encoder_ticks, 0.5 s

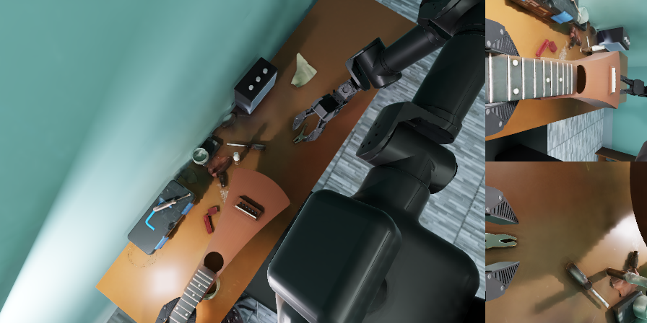R joints -8 -101 80 -107 -31 -24 15, 174 -372 68, 17 52 -84, 95 -33 0, 51. L joints 43 80 -4 -85 40 -46 -63, 202 318 158, -2 -87 -50, -100 2 0, 51. Camera 192 13 1041, 11 -18 -98, -85 -53 0
1959,895,2954,831,1701,1774,2213,51,2539,2960,2003,1083,2508,1526,1329,51

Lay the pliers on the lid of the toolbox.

1965,905,2964,855,1711,1754,2207,51,2539,2960,2003,1083,2508,1526,1329,10
